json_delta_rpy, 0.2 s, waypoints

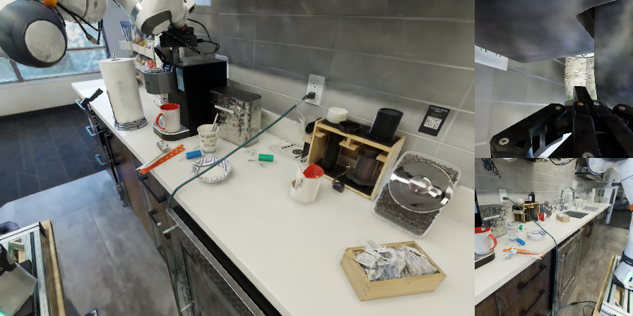R 764 452 416, 46 73 -51, -85 52 -2, 0. Camera 248 -580 519, 54 66 -53, 78 -63 2

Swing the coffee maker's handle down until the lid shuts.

{"arm": {"position": {"x": -34.8, "y": 0.5, "z": -0.9}, "rotation": {"roll": 0.1, "pitch": 1.4, "yaw": -4.4}}}
